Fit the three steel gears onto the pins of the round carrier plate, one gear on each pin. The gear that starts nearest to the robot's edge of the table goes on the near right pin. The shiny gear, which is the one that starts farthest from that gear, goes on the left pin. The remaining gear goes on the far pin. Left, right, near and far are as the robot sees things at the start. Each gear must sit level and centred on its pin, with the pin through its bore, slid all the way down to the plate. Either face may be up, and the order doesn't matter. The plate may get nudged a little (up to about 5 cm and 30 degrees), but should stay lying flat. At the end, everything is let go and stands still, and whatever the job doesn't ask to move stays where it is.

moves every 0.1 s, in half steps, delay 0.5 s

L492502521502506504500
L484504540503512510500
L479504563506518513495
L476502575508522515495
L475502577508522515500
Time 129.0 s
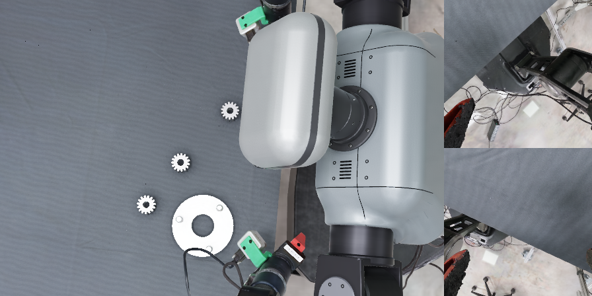C579 R536798370511598481472521594092 L536792250530587538561451563093

L475504577508522515495
L475504577506522515495
L473504580506524515500
L484500554505516509500
L484500552505514509500
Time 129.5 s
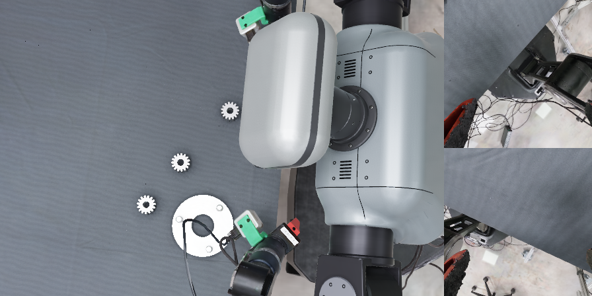C579 R536798370511598481472521594092 L531793262526589537573457553088

L477504559506518513500
L470504574506522517500
L486500552505514511500
L486500552505514509492
L479504559504518514492
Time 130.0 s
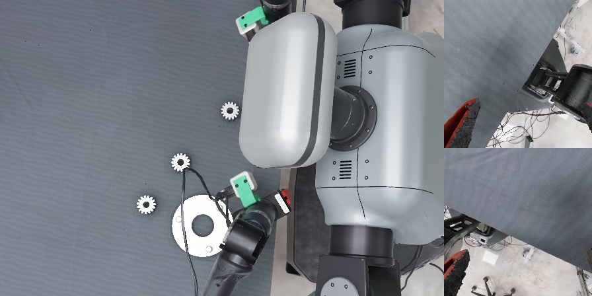C579 R536798370511598481472521594092 L526795277523590537584463540084

L470506572504520516495
L486500552505514509500
L484502550503514510500
L479504559504518514500
L472504572504520516500
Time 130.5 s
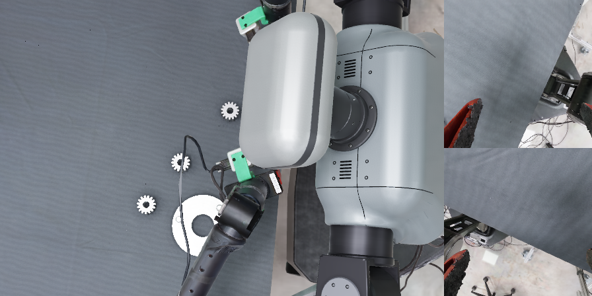C579 R536798370511598481472521594092 L520796290518591537592472526077

L486500552505514509500
L484500550505512509492
L479502559504516514492
L473504565504518516500
L488500552505514509500
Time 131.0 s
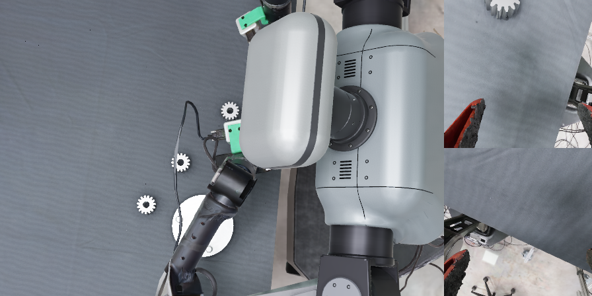C579 R536798370511598481472521594092 L515797305514591538598481510076

L489500542503510508500
L486502538503510508500
L484502536503510508500
L491500531503508506500
L491500525501506506500
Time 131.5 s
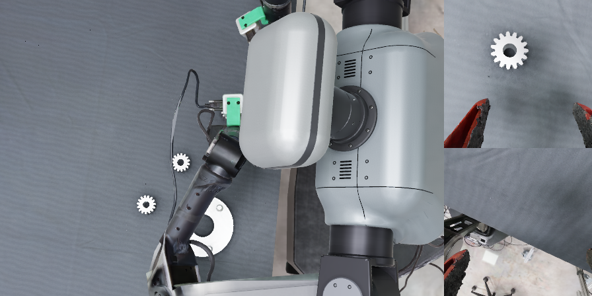C579 R536798370511598481472521594092 L511798318510591540600491497069

L492498521500506504500
L494498517502504504500
L494500515502504504500
L496502515
L496500517500504504500
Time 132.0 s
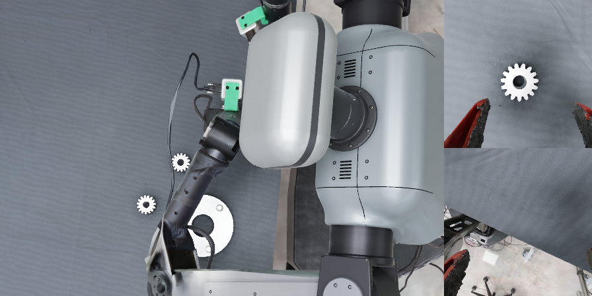C579 R536798370511598481472521594092 L508799325508591541599496490069

L497498512
L499498506
hold
hold
hold
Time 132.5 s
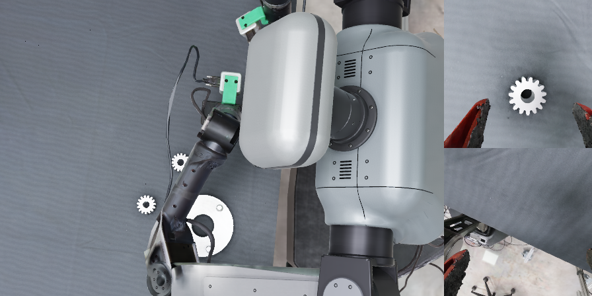C579 R536798370511598481472521594092 L506799328506591542599499487069

L498520500
L500536500
L504542498
L506534497
L502522498
L500520496
L500518496
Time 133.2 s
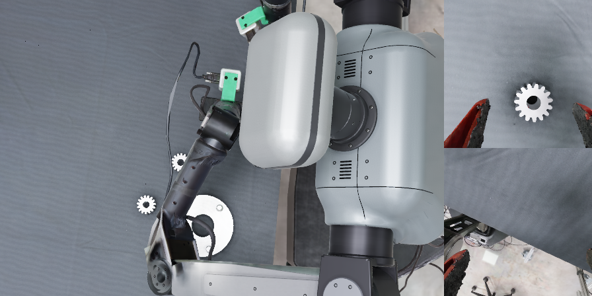C579 R536798370511598481472521594092 L505801330505591542599501485069

L500520496
L502518498
L502518498
L502518498
L500512496
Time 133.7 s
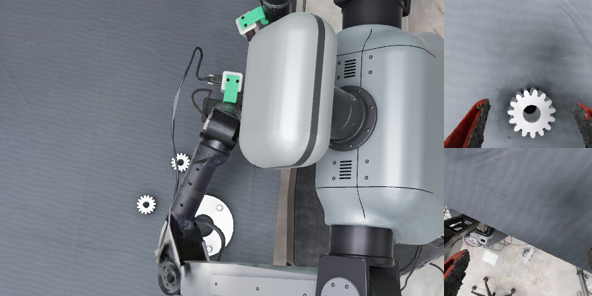C579 R536798370511598481472521594092 L506807330506590542599501485069

L500508496
L500504498
hold
hold
hold
